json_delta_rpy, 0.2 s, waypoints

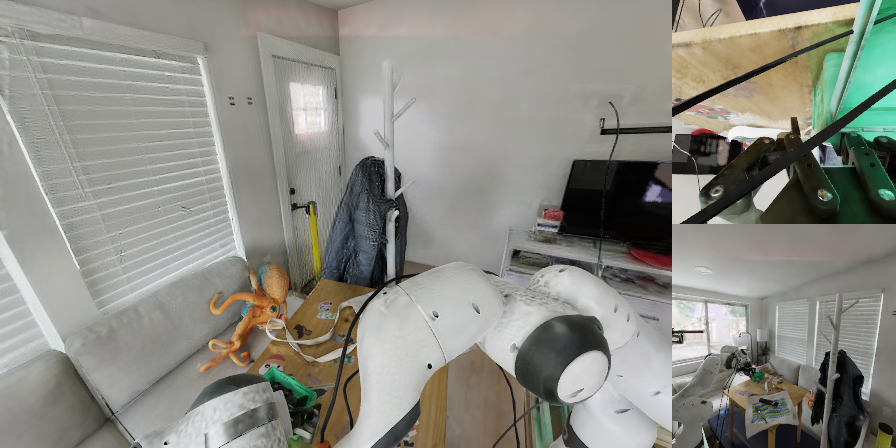R 538 288 53, -5 -78 -62, 100 -5 -1, 33. Camera 256 576 618, 50 -78 -36, -85 -52 -6

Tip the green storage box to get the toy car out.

{"arm": {"position": {"x": 3.7, "y": 1.2, "z": 0.7}, "rotation": {"roll": -0.3, "pitch": -0.7, "yaw": 0.6}}}
